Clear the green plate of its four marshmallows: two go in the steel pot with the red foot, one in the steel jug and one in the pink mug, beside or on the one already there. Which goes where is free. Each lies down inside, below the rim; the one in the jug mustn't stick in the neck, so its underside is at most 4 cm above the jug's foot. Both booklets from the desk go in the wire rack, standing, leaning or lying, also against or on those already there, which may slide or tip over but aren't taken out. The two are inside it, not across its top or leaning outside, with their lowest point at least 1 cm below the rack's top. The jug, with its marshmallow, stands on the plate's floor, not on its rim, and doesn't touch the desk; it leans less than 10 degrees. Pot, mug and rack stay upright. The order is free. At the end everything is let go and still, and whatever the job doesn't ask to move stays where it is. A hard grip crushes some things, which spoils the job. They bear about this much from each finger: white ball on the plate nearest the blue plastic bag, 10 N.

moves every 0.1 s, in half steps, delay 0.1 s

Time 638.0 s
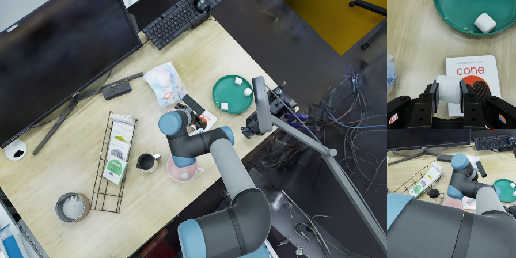C577 R502820331528589536574504432023

R385474406493508511500
R384472410493508511500
R382470411492508512500
R382468414492508512500
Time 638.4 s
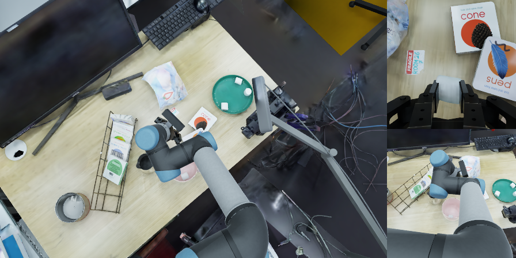C577 R484816316525591532570505429023

R380468415492510512500
R379466417492510512500
R379466417490510513500
R379468417488508513500
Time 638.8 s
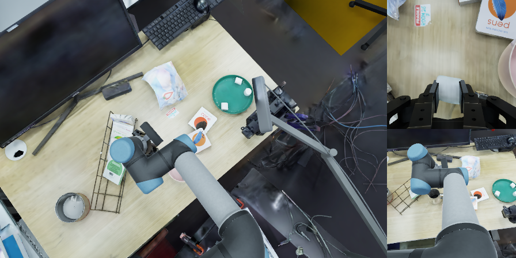C577 R462810300520595525565506425023

R379470417489508512500
R379474417489508512500
R379478414489510512500
R379484411488508513500
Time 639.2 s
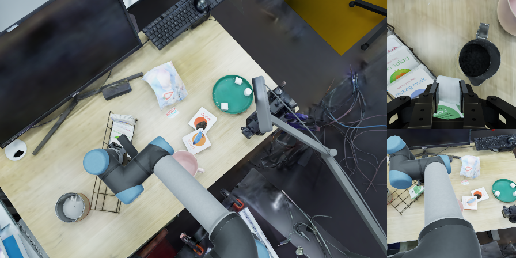C577 R441805285513597518561506421023

R379488411488508513500
R379494411486506515500
R381498410485508513500
R381504407483506514500
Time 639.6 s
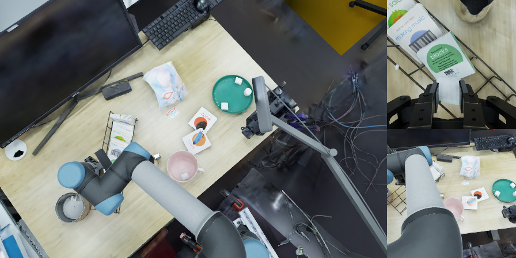C577 R420802269505599510556505418023

R384510407483506514500
R385520406483504514500
R385526406483504514500
R393532412486502515500
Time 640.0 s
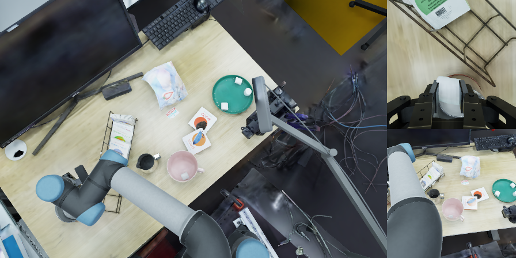C577 R399803252496600500553502415023

R401534418486502515500
R426536437488502510500
R441540453491502508500
R471528478
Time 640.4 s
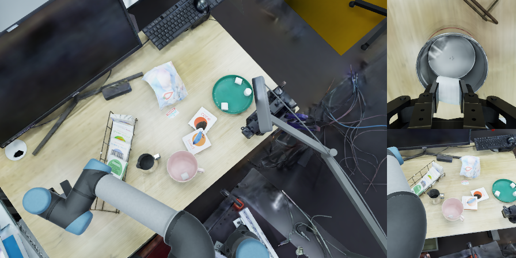C577 R382809238488599491552499414023

R485516492
R497506500
R497504500
R497506500
R497504500
hold
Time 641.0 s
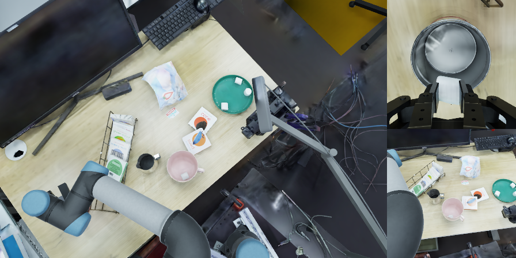C577 R381811236487599491552499414023

hold
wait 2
R506518498496496498500
R512536492493492498500
R510562494496492498500
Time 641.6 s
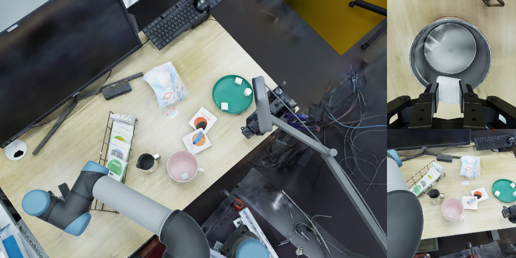C577 R381812236488599490553498415023

R506576498
R501572502
R503558500
R503532500
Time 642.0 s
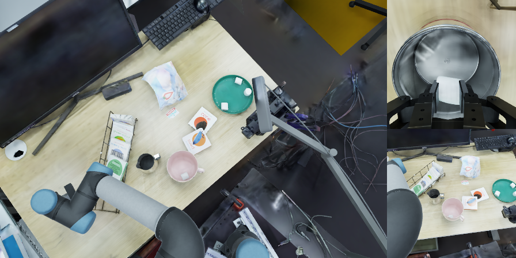C577 R382824235488599488555497417023

R503516500
R503504500
hold
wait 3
R501500502499500498517
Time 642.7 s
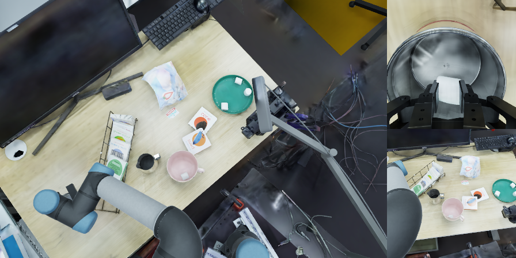C577 R382827235488599488555497417023

R501500502500500500517
R498466501500500500517
R498432501500500500505
R526400512502500496500
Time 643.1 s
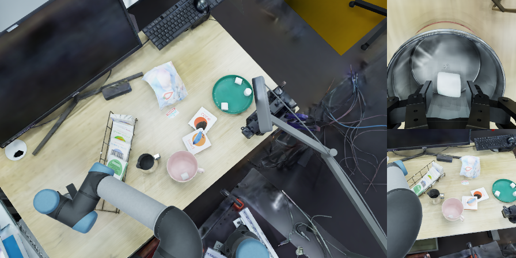C577 R382823235489599488555496417040

R556394523505498490500
R598412540509498482500
R620432548510496478500
R635452553512496477500
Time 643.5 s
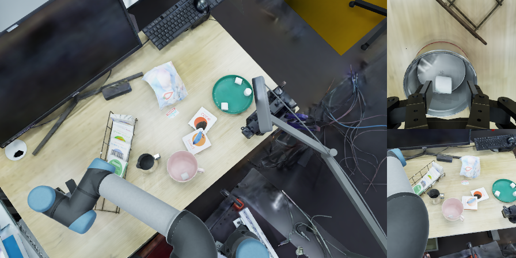C577 R394810240497600491556494417040

R636456555512496477500
R634462559513496476500
R635466563513496476500
R632478571515494477500
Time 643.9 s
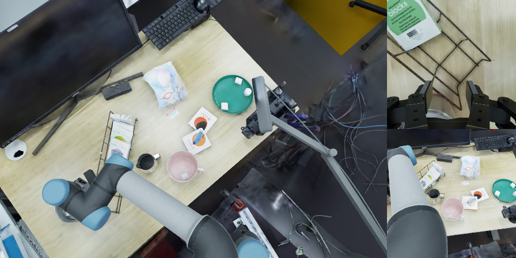C577 R418803250513599499557492418040

R629486577516492479500
R622498588519490479500
R618504592520490480500
R608516599520488483500
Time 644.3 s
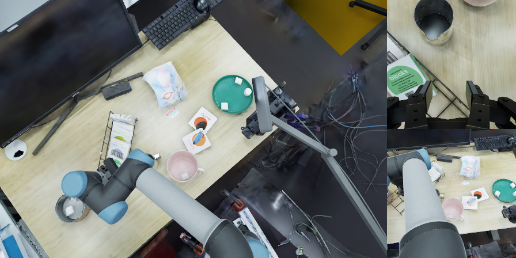C577 R441802265526596510560492420040

R603524602518488484500
R597532607518486487500
R596534610518484487500
R598532608516482491500
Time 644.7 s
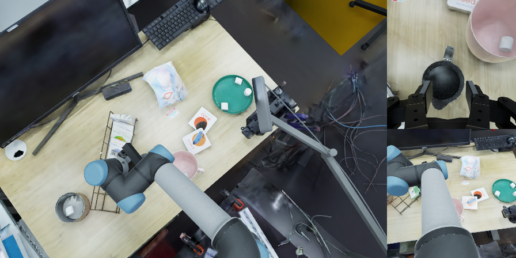C577 R459808283534591523565495425040

R604530606513480494500
R608526599509478498500
R611524597504476499500
R613516593501474502500
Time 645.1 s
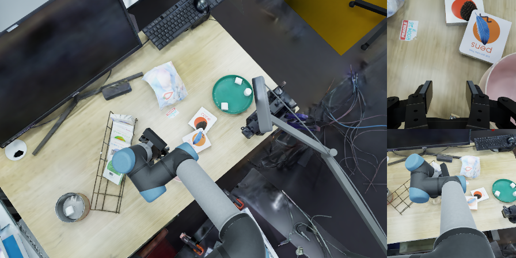C577 R478814302534588534575498434040

R618514592498474504500
R620510585495472507500
R620508582494472508500
R620504579492470509500
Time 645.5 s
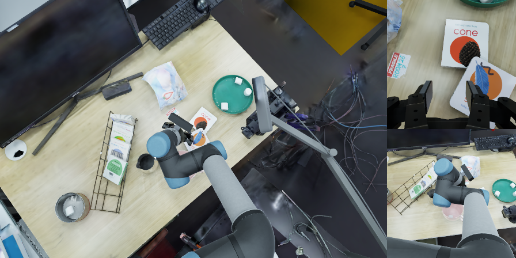C577 R499818318525589538585498447040

R622504578492470509500
R620504576492470509500
R620506576492470509500
R612512573491472508500
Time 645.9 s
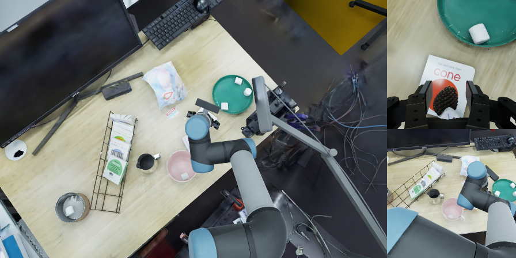C577 R521820332513592536593501464040

R604514569491474508500
R579520556492480506500
R561524547495486507500
R531518527497494503500
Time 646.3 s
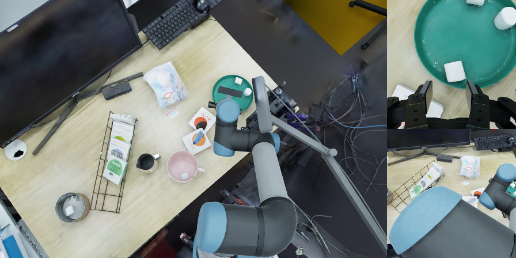C577 R538823343503594533598504478040

R513506512
hold
hold
R500496503
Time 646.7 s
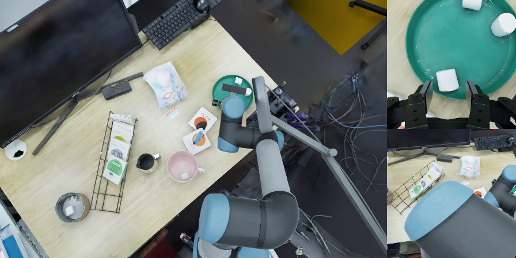C577 R541825346502595532598504480040

R500496503
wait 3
R498520507500506500500
R498540513498512501500
R499556517498512501500
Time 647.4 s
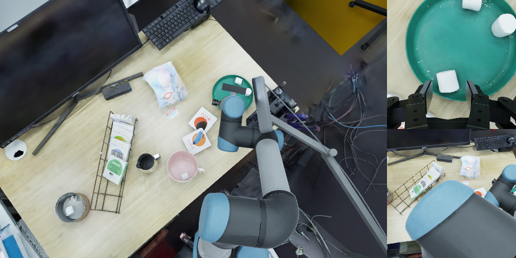C577 R541826346503595532597505478040

R500554516498508501500
R500542513
R501530510
R500514506
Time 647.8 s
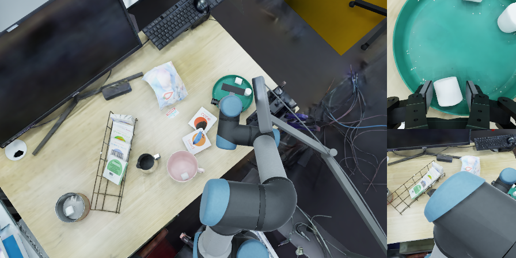C577 R541835349503595531596505473040

R500508503
hold
hold
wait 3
R500500500500500500488
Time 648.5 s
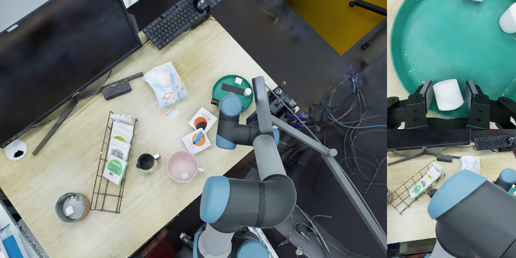C577 R541836349504595531596505473040

R500500500500500500488
R500500500500500500488
hold
R496470493
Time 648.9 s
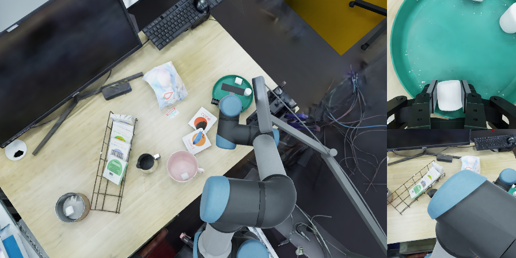C577 R541836349504595531596505473028

R493438485502498499500
R455428460500488497500
R423442437498476494500
R410464432496474493500
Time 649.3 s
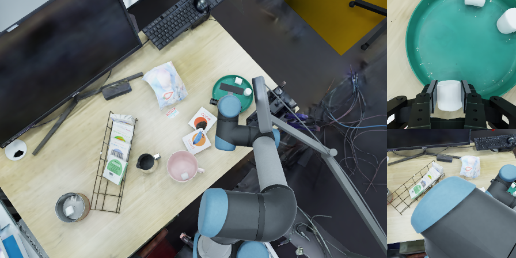C577 R534826344503595531598503480028

R424472441498476494500
R459486467500488497500
R483494483500494500500
hold
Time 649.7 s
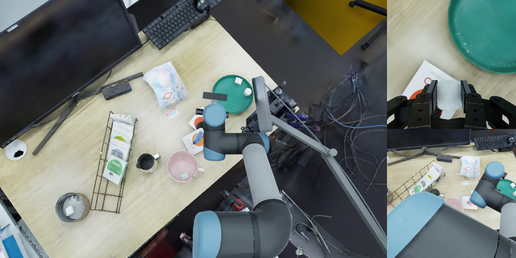C577 R525823337502595530599501489028

hold
hold
hold
hold
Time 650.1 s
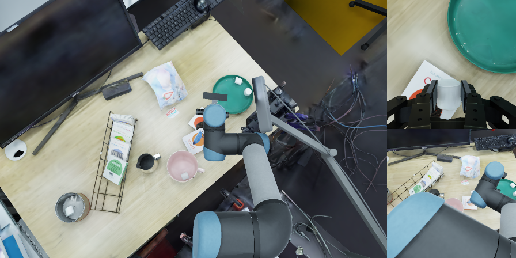C577 R525823337502595530599501490028

hold
R473492478499492498500
R447488459499484496500
R413480435496474493500
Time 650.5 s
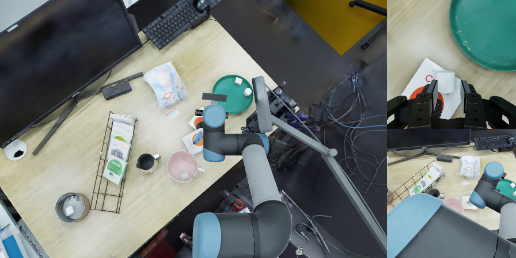C577 R522823335502595530600500492028

R399478428496470493500
R390476420494466492500
R389476419496466493500
R390474420495466491500
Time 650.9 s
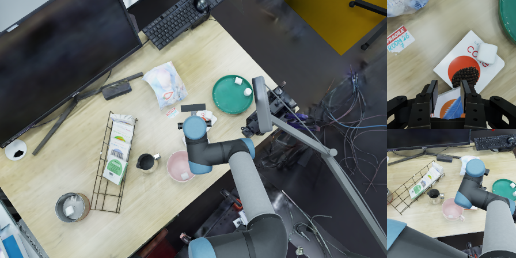C577 R504819322501596527599496511028

R388472422496466493500
R390472423494466492500
R391472422494466492500
R390470423494466492500
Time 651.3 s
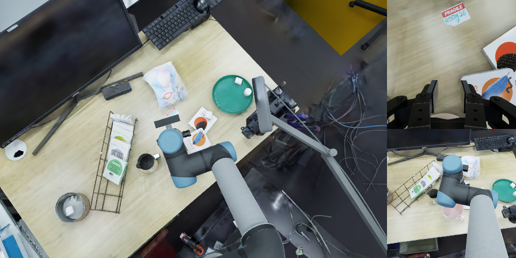C577 R485814307500597524594492532028

R390470423495464494500
R390468423495464494500
R390468423494464492500
R390470423494466492500
